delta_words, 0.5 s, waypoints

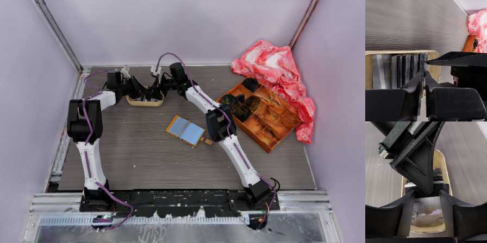R -174 903 680, -95 29 10, 12 3 99, 49. L -196 910 688, 61 50 61, 65 -76 -2, 5. Camera 966, -1 87 49, 100 2 0

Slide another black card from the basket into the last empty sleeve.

R right 2 down 2 away 1 tipaway 0 open 1 L right 1 near 1 tipright 2 close 5
